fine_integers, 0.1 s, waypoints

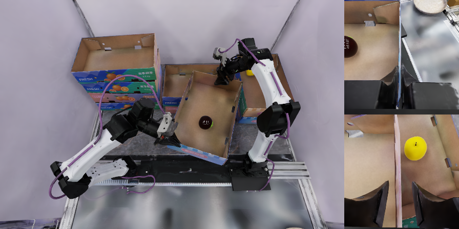R 400 -157 275, 26 71 -66, 93 -37 -3, 46. L 51 49 311, -33 -89 -32, -94 34 2, 3. Camera -180 47 955, 49 3 -87, -1 -100 -5
39980,-15652,27465,-20697,-13784,-9188,4593,5077,4941,31111,11463,-16186,7963,343

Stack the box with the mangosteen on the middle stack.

39590,-15684,27644,-20623,-13813,-9108,4600,5066,4922,31012,11534,-16158,7798,0
